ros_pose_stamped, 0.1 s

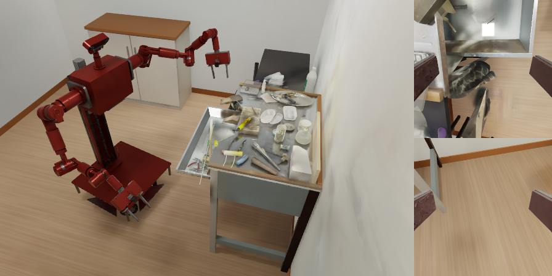R 611 -405 -232, 75 0 -66, 0 -100 1, 94. L 547 603 103, 26 -11 -96, -95 -22 -23, 94. Base. Head 0 30. Camera 1391 -1053 1142, -38 65 -66, 87 50 0
right_pose: {position: {x: 0.6113, y: -0.4046, z: -0.2324}, orientation: {x: 0.911, y: 0.002, z: 0.413, w: 0.002}}
right_gripper: {position: 0.0939}
left_pose: {position: {x: 0.5467, y: 0.6029, z: 0.1026}, orientation: {x: -0.768, y: 0.624, z: -0.138, w: 0.039}}
left_gripper: {position: 0.0940}
base: {forward: 0.0000, left: 0.0000, turn_left: 0.000}
head: {pan: 0.000, tilt: 0.524}

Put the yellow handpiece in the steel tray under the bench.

right_pose: {position: {x: 0.6113, y: -0.4047, z: -0.2324}, orientation: {x: 0.911, y: 0.002, z: 0.413, w: 0.002}}
left_pose: {position: {x: 0.5467, y: 0.6029, z: 0.1026}, orientation: {x: -0.768, y: 0.624, z: -0.138, w: 0.038}}
base: {forward: 0.0078, left: -0.0055, turn_left: -0.014}
